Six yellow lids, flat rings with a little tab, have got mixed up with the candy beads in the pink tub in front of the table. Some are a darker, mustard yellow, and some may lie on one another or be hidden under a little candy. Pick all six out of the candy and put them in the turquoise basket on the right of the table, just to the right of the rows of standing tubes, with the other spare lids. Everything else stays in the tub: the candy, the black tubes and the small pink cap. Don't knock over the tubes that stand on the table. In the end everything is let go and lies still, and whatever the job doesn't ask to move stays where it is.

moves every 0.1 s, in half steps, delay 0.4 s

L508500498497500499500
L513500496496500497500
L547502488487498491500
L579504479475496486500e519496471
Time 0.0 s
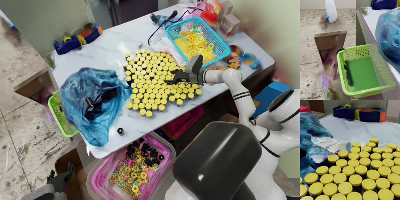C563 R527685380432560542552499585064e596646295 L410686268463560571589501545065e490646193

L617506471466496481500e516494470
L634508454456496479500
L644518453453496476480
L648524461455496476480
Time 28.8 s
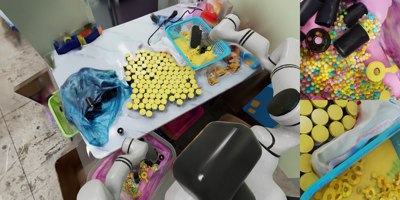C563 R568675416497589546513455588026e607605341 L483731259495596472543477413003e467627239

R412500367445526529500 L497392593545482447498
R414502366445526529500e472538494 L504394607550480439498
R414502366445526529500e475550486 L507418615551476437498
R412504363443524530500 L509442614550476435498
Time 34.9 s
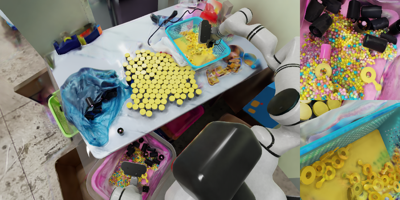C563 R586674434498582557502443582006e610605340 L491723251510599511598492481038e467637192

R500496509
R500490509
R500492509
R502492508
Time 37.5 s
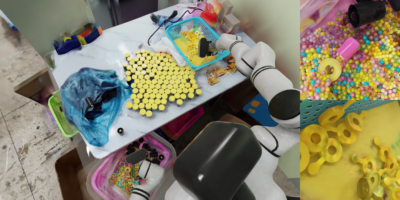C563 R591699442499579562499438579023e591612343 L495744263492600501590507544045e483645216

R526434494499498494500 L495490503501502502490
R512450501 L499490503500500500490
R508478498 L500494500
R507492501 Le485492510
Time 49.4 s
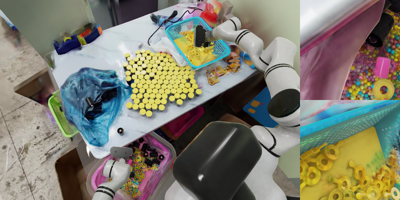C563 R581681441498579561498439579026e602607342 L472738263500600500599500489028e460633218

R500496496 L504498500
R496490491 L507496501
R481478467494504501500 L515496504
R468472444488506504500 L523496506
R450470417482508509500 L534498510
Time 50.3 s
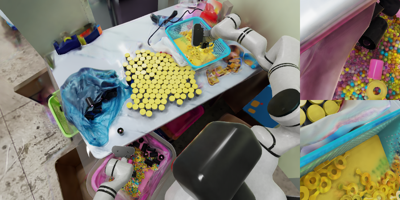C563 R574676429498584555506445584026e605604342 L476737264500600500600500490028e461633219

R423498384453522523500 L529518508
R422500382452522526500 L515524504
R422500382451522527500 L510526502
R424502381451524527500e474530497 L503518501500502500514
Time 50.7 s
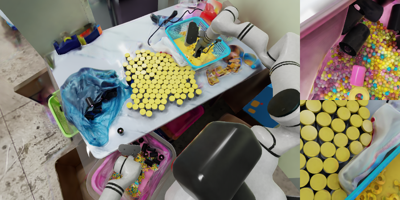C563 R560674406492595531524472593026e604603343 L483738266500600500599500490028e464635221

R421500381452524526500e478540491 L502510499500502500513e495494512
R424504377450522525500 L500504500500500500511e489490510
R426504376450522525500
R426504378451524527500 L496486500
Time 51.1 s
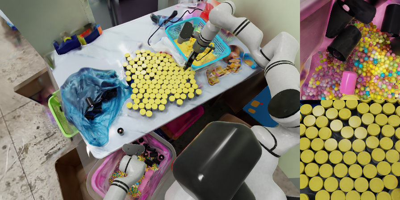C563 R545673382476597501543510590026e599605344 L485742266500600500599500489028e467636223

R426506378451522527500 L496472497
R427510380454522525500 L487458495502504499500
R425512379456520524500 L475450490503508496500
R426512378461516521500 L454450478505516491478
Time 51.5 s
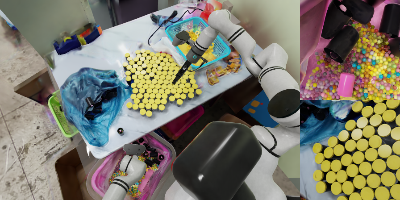C563 R529673358457586474552547571026e597615339 L486741266500600499599499489039e465634223

R425512379469516518500 L442454468506524486478
R431512387478510513500 L431456465508526485485
R437514395484506508500 L433454468509526482500
R453508427491504504500 L442460473507522483500
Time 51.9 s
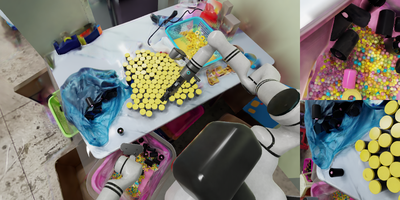C563 R515675334439568458551573545026e597628329 L482732265505600502598496481033e458630218

R469506451 L451468477506516486500
R485504478 L475482486503508492500
R495502489 L490494494
hold
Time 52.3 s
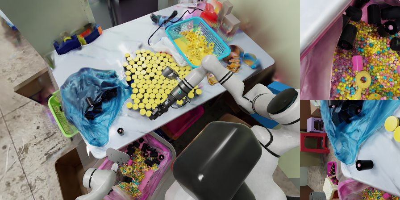C563 R502677314433558454548581533026e596638318 L470723259517598506590486460018e448621208

hold
hold
hold
hold
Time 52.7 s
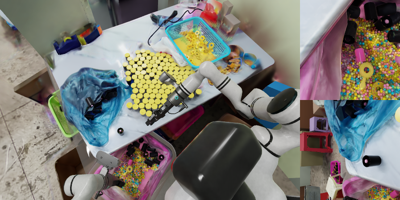C563 R501677312432558454548582532026e595640315 L466721257521598506589484456018e445617205

hold
L503502505500502504525
L506502508499504507525
L518516522497514517517
L523530533493522526500
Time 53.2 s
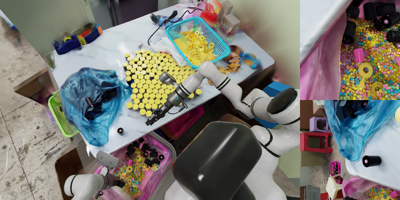C563 R501678312432558454548582532026e595640315 L467721257521598506588484456018e446617206

L533542544493528530500
L531550545492528533500
L531554540492526529500
L531554540494524525500
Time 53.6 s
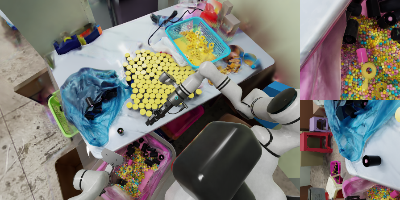C563 R501678312432558454548581532026e595640315 L469724260510599502587492451042e449620213

L519548524496516515500
L513542513499508507500
L500530504
L503520501
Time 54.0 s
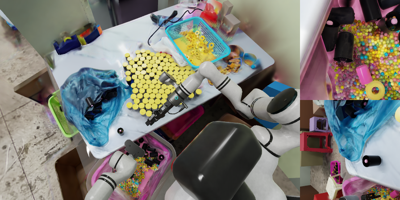C563 R501678312432558454548581532026e595640315 L474736268487599496577507436042e460627230

L502512499
L499508498e510512493
L500504500500500500480e507510492
L501502497497500499480
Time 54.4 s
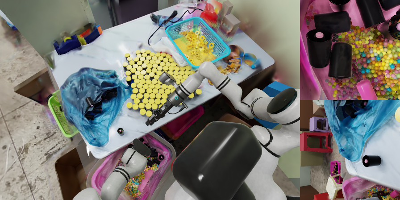C563 R501678312432558454548581532026e595640315 L474742269485599496575509435042e466630234

L501498497498500501486
L501494497500500500491
L503492501500500500491
L497492499500500500491
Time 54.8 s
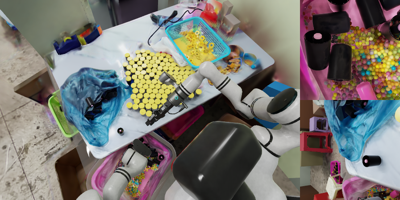C563 R501678312432558454548581532026e595640315 L474742269485599496575509434032e467631233

L500494500
hold
hold
hold
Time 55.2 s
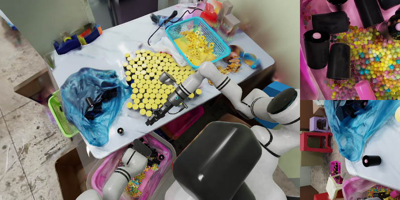C563 R501678312432558454548581532026e595640315 L474741269485599496575509434032e467631233

L502486499
L503472501
L501434502
L499404503
L497388521509506491490
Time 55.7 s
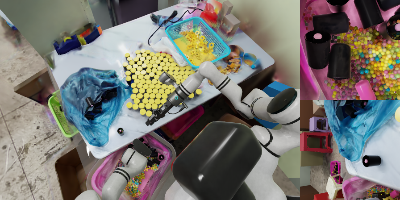C563 R501678312432558454548581532026e595640315 L475740269485599496575509434032e465630233

L497384535515510481490
L498384568523514469490
L507384595529518459490
L511390613533518455490e469468473
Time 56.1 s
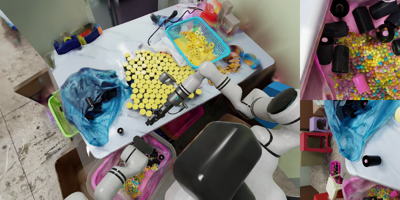C563 R501678312432558454548581532026e595640315 L477723271489599499574507433032e457623231

L513400612533516455490e488486490
L518436605529514455490
L520462599526514458490
L520484568517508471490
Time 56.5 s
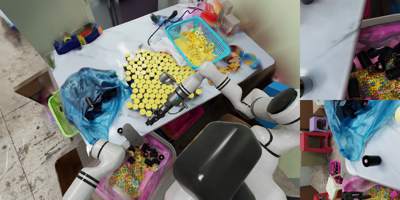C563 R501678312432558454548581532026e595640315 L479699289517597518564502423032e448614227

L519494538509504482490
L510500515503504492490
L504500504
L505498502
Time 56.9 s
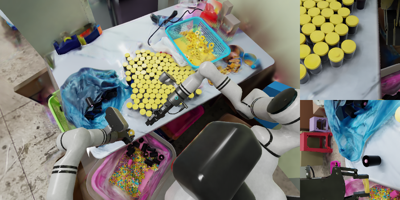C563 R501678312432558454548581532026e595640315 L482690308545583532556501417032e449614229

hold
hold
R492502502
R485506505
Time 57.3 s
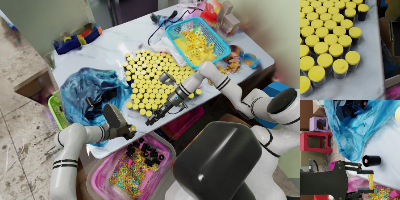C563 R501678312432558454548581532026e594640315 L483690309548582532556500417032e451615232

R463516507
R447524506499500503500
R439528499
R440528492
R449528483
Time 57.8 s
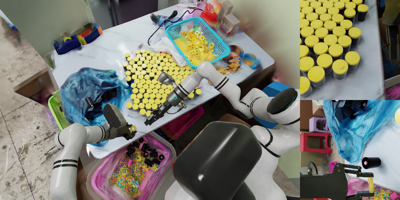C563 R496681313432558455548582532026e590640316 L483690309548582532555500417032e451615232

R457526476
R472518480
R482508486e498494510
R491504495500500500474e505492515
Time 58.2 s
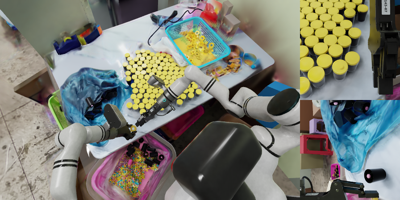C563 R486687312432557455548582531026e584640316 L483690309548582532555500417032e451615232

R498500505500500500474
R498498505501500502485
hold
L494494496500500500514
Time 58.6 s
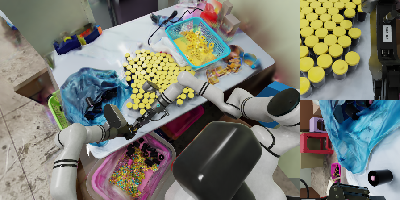C563 R483689309432557454548582531016e581640316 L483690309548582532555500417032e451615232

L491488495500500500513
R508494512e513490518 L487478491500498500510
R514486520e519486524 L483472488
R540472554504500498496 L480476477499500503500
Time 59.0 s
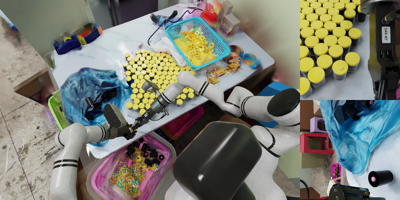C563 R482689309432557454547582531005e582640318 L483689309548582532555500417034e450615231

R559458575 L480484468496502506500
R581452605511496495496 L480508436492504515500
R593452617517492489496 L477528409488506521500
R597448628529486486496 L472554384485508528500
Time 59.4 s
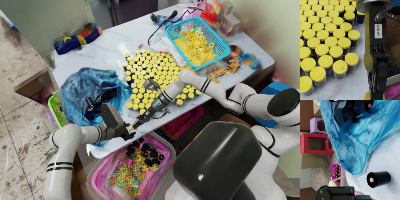C563 R486686313432557454547582532005e585636322 L480684307547582532555500417044e448613228

R599448628536482482496 L470570376483508533500
R599454628543480479496 L470578372483508533500
R599462628548478476496 L472578376484510530500e506524439
R599476629551476473496 L472578380484510530500e514530446
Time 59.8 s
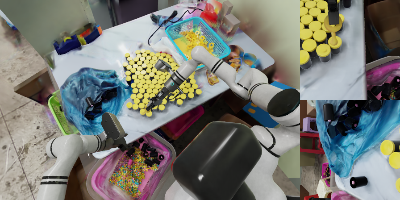C563 R504677335439567457550574544005e591625333 L477689290537590523551501414044e445612219

R599488629551474473496 L478580384482508531500
R599494628551476473496 L486570413486508527500
R599496625551476473496 L491560442488508521500
R598498626553476472496e521478501 L497536475493504512500
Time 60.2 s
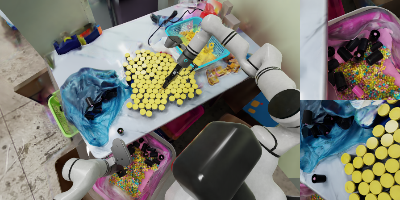C563 R527671364460589477549542577005e594608343 L471707262513599508544501410044e445616208

R598498626553476472496e527490496 L501520493496502506500
R601500624551476473496 L498508501
R602498626551476473496
R603498623549476473496
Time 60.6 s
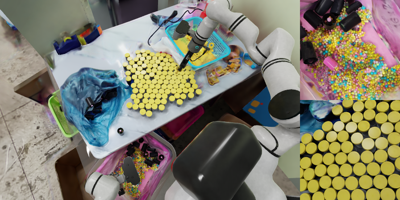C563 R544670387478597503539506592005e597601346 L470716251501600500541500409044e447620205

R600498622548478474496
R601510620540482478496
R597518615533484481496
R583534591523490489496
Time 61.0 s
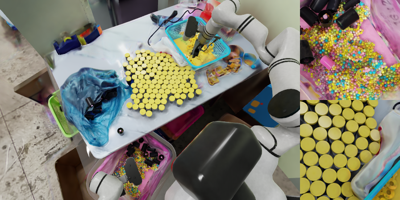C563 R564670413492593536519465592005e604600344 L470717252500600500540500408044e448621206

R560544573517494494496
R534540541507498496496
R507528519503498501496
R490512507
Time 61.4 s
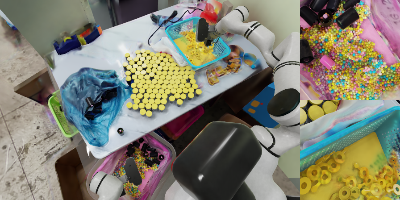C563 R583672437499581558501442581005e607602342 L469717252500600500540500409044e448621206

R496506500
R496500500
hold
hold
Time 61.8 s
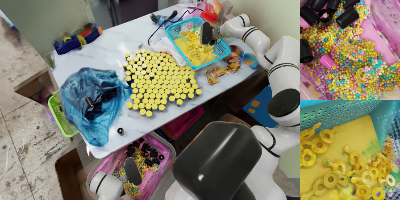C563 R589679442499579561499439579005e605605342 L469717252500600500540500409044e448621206

R498506501 L505508502500500500507
R498512501 L511514504500500500507
R498532501 L527536509501500497505
R497546504 L536554514
R497556499 L543564515
R492556502 L544564516
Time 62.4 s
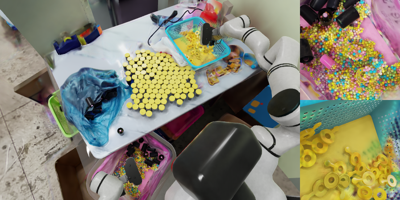C563 R589680442499579561499439579005e603607342 L470719252499600500540500409050e450623207

R491548500 L532560511
R488540499 L520556508
R491522500 L508538503
R490510498 L508522503
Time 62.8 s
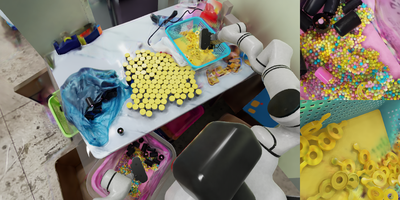C563 R590690443499579561498439579005e598609342 L476731254500600500541500409051e455629210

R492500502500500500522 L505512502
R498500501500500500522 L504508500
R496480502500500500517 L503502501500500500460
R498462501 L503500501500500500460
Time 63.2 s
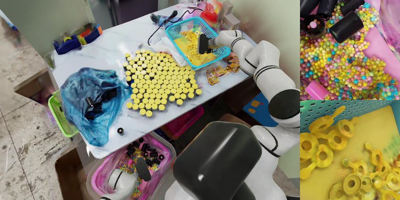C563 R589695443499579561499439579005e592611343 L478739255500600500541500409051e459633212

R509446500 L502500499500500500461
R513438500 L502500499500502500466
R512448501 L502496499500502500466
R510462502 L503494501500500500467
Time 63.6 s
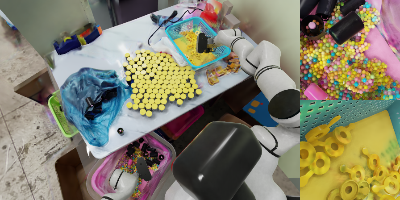C563 R587691443498579561500439579026e594610343 L478740255500600500541500409035e460633212

R508484498 L500492500
R505494502 L498490501
R504500500 L496492502
L496496502
